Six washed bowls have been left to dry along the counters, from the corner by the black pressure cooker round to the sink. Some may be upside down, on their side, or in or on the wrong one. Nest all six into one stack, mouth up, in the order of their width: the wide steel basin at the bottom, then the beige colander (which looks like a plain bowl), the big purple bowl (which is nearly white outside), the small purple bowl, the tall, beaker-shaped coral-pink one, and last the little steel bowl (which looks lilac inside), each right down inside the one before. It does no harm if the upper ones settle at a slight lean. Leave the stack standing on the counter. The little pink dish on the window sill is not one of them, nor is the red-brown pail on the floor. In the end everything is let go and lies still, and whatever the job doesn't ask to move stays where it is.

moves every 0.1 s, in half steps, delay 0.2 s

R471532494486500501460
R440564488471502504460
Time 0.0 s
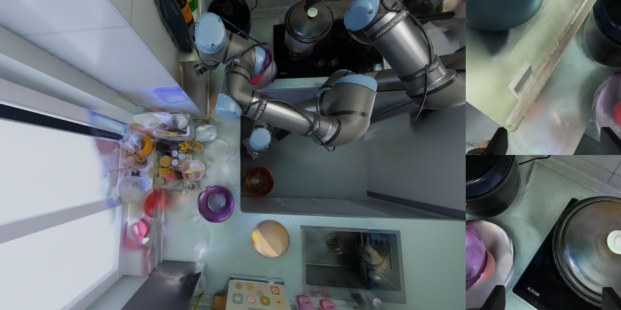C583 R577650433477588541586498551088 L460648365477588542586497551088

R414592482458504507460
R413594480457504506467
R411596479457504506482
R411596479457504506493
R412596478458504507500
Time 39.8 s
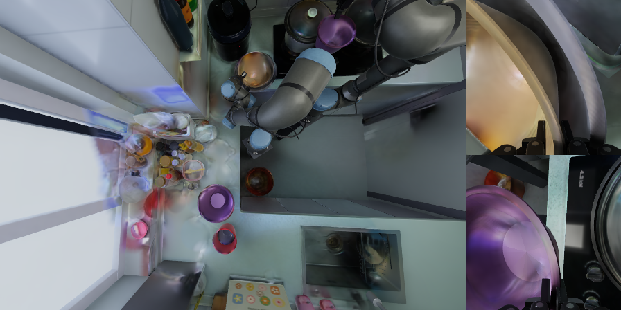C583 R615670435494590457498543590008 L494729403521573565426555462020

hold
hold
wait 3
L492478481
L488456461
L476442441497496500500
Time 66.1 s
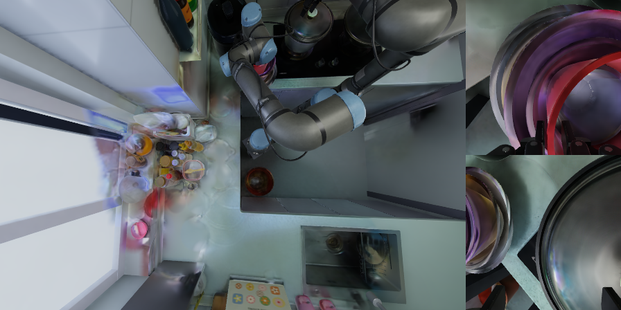C583 R583684457471593480569535563088 L512697399507599512553486584019

L493404489
L495388491500500500525
L496390492500500500525
L495404493500500500540
L497420495500500500538
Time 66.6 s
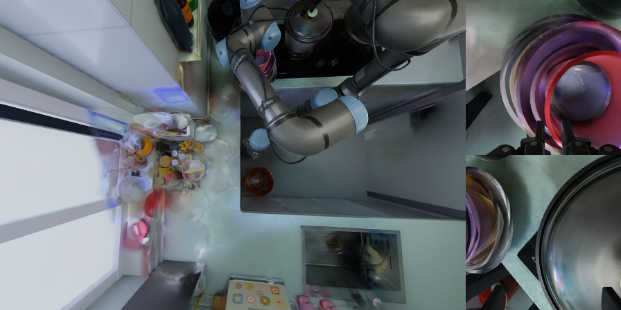C583 R583684457471593480569535563088 L511679397507599512553487584025

L498458496500500500526
L498482499500500500514
hold
hold
hold
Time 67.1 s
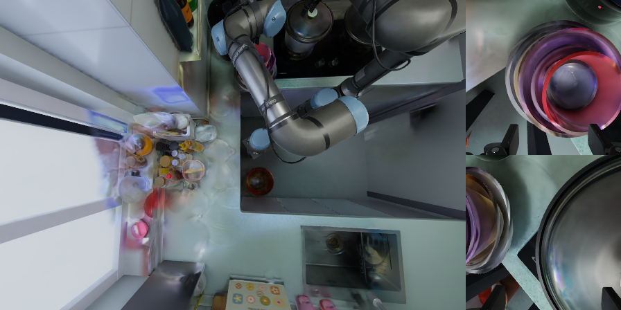C583 R583684457471593480569535563088 L511666397507599512553487584069

hold
hold
hold
hold
hold
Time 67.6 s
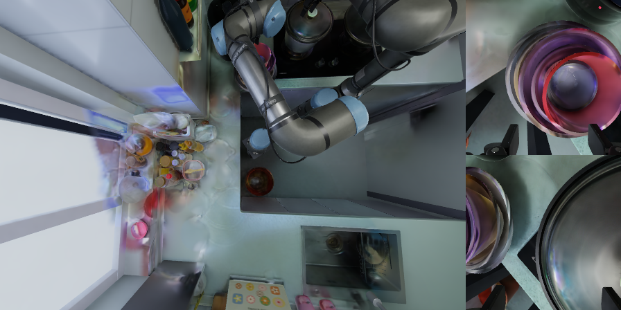C583 R583684457471593480569535563088 L510666397507599512553487584069

hold
hold
hold
hold
hold
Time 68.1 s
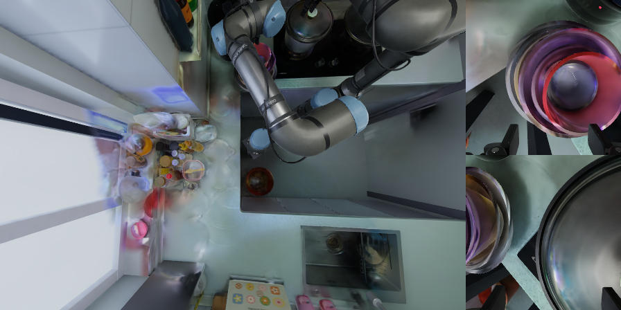C583 R583684457471593480569535563088 L510667396507599512553487584069

hold
hold
hold
hold
hold
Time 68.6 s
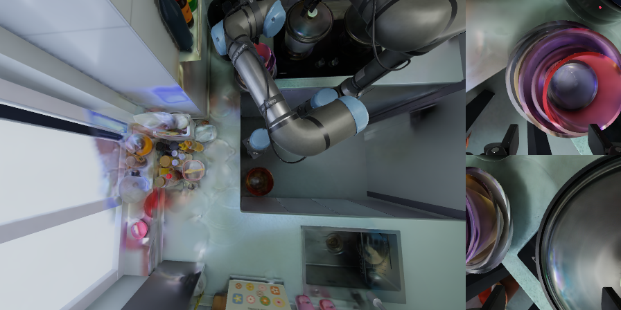C583 R583684457471593480569535563087 L510667396507599512553487584069

done
